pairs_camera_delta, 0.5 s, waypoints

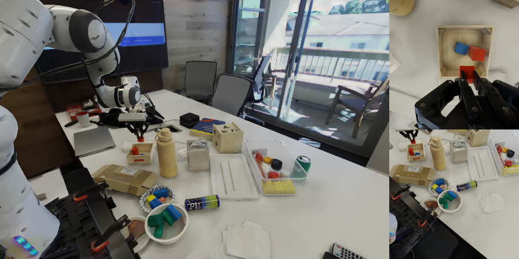R -314 43 1088, 3 89 46, -100 3 0, 19. Camera 655, -2 -89 -46

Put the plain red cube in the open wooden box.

position x=+2 y=+19 z=+14 rotation rx=+0.2 ry=-0.4 rz=-0.4 grip=-18
